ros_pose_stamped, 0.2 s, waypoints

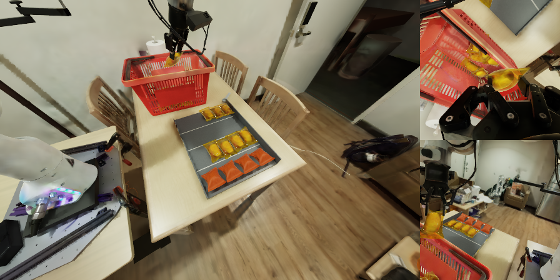R 565 238 350, -21 27 -94, -81 -59 1, 52. Camera 385 -421 575, 29 53 -80, 88 -48 -1
pose: {position: {x: 0.5653, y: 0.2378, z: 0.3496}, orientation: {x: -0.878, y: 0.447, z: 0.157, w: 0.073}}
gripper: {position: 0.0517}

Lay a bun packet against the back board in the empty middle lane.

pose: {position: {x: 0.5968, y: 0.1595, z: 0.3428}, orientation: {x: -0.843, y: 0.504, z: 0.160, w: 0.101}}
gripper: {position: 0.0515}
